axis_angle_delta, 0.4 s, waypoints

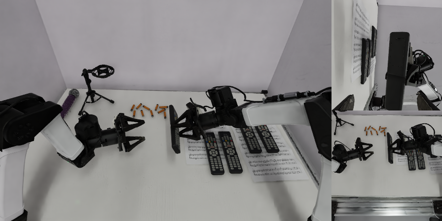R 332 -36 146, 2 90 -43, -3 43 90, 48. L 347 94 120, 34 -94 -6, 6 -4 100, 78. Camera -176 7 670, 76 0 -65, 1 -100 2

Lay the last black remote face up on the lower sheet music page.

right position: -0.8 -3.7 -1.4; rotation: -1.00 0.09 0.00 22.9; gripper: 3.6
left position: 0.0 0.5 1.7; rotation: -0.42 -0.91 0.04 3.0; gripper: 7.8
